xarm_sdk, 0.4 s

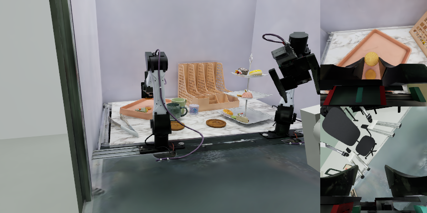R -282 -91 297, -76 56 -34, 65 61 -45, 88. L 544 277 92, 95 -8 -32, -8 -100 0, 45. Camera -875 492 478, 93 -19 -30, -20 -98 0
right.set_servo_cartesian([-282.4, -90.7, 297.4, -126.7, -55.7, 85.0])
right.set_gripper_position(850)
left.set_servo_cartesian([544.1, 276.6, 92.3, 179.7, -71.6, -4.3])
left.set_gripper_position(435)

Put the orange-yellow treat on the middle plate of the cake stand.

right.set_servo_cartesian([-282.1, -90.6, 297.5, -126.6, -55.7, 85.0])
left.set_servo_cartesian([503.5, 204.6, 177.5, 178.4, -74.5, -24.0])
left.set_gripper_position(249)
